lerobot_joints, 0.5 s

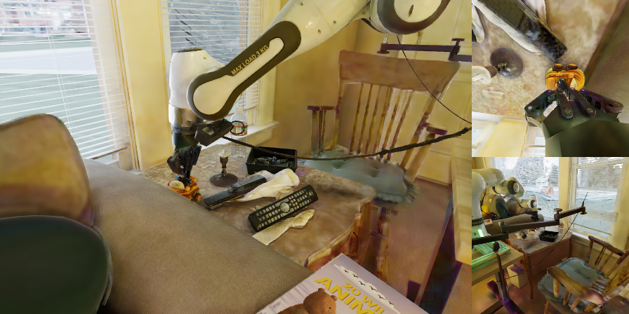R joints 20 81 0 -48 -2 135 13, 742 272 72, 10 2 -99, -16 99 0, 14. Camera 215 800 458, 51 -76 -40, -83 -56 1
{"j1.pos": 20.2, "j2.pos": 80.6, "j3.pos": -0.2, "j4.pos": -47.7, "j5.pos": -2.2, "j6.pos": 134.5, "j7.pos": 13.2, "grip.pos": 16}

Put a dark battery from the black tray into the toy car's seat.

{"j1.pos": 20.3, "j2.pos": 79.9, "j3.pos": -0.3, "j4.pos": -48.7, "j5.pos": -2.2, "j6.pos": 134.7, "j7.pos": 13.5, "grip.pos": 0}
